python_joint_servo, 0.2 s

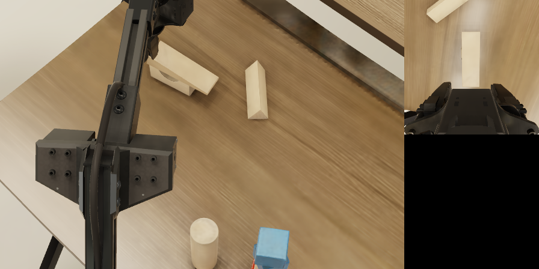R joints 38 47 -43 2 87 116, 364 285 94, -1 0 -100, -98 -20 1, 50. Camera 37 -85 749, 35 32 -88, 68 -73 0
arm.servo_j([0.667, 0.826, -0.754, 0.039, 1.526, 2.020])
arm.gripper.move(0.050)

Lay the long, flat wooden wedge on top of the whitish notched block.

finish()
